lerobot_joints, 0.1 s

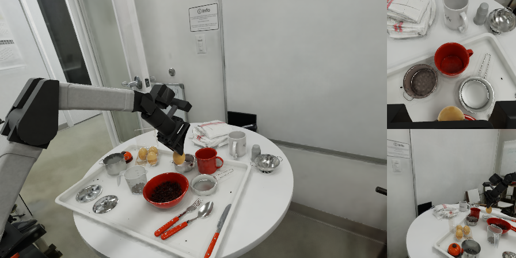R joints -7 133 111 -32 4 8, 551 -77 165, 57 -14 -81, -27 -96 -2, 35. Camera 46 -511 560, 74 51 -43, 52 -85 -12
{"j1.pos": -7.4, "j2.pos": 132.9, "j3.pos": 111.2, "j4.pos": -32.4, "j5.pos": 3.9, "j6.pos": 7.5, "grip.pos": 47}

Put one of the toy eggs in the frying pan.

{"j1.pos": -10.3, "j2.pos": 134.3, "j3.pos": 112.0, "j4.pos": -33.7, "j5.pos": 2.3, "j6.pos": 3.9, "grip.pos": 32}
